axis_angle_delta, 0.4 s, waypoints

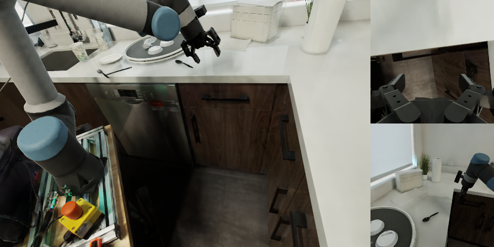R 350 -495 111, 4 -40 -92, -41 -84 35, 85. Camera -351 -446 420, 73 10 -67, -1 -99 -16

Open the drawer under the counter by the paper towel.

position: -14.6 -11.8 -8.9; rotation: -0.57 0.79 0.21 13.1
